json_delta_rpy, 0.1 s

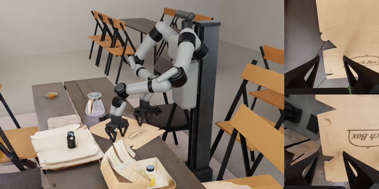R 268 77 21, 4 3 -100, 85 53 5, 68. L 456 202 19, -6 -3 -100, -84 -53 7, 67. Camera 871 1701 821, -32 -88 -34, -94 34 0

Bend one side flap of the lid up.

{"right": {"position": {"x": -0.1, "y": 0.2, "z": -1.5}, "grip": 0.76}, "left": {"position": {"x": -0.2, "y": -0.2, "z": -1.7}, "grip": 0.76}}
